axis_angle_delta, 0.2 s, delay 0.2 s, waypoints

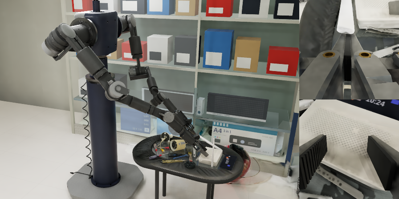R 711 -84 46, 69 24 -68, 33 -94 -1, 49. L 633 31 70, 71 -8 -70, -12 -99 0, 0. Camera 953 -1674 947, -33 88 -34, 94 35 0

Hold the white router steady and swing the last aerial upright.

right position: -0.1 -0.1 -0.2; rotation: -0.78 0.62 -0.02 1.5; gripper: 5.0
left position: 0.5 -0.1 1.5; rotation: 1.00 -0.10 -0.01 0.1
